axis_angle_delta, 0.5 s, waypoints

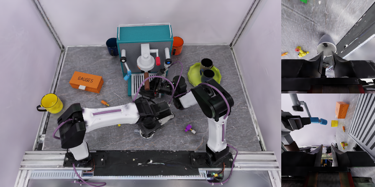R 316 30 140, 24 97 0, 0 0 -100, 32. L 112 8 97, 9 -16 -98, -87 -50 0, 28. Camera -162 11 952, 49 3 -87, 1 -100 -2

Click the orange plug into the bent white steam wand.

right position: 0.0 0.0 0.0; rotation: 0.44 -0.84 0.32 0.1; gripper: 3.2
left position: 2.8 4.9 2.9; rotation: 0.10 -0.07 -0.99 12.8; gripper: 2.8
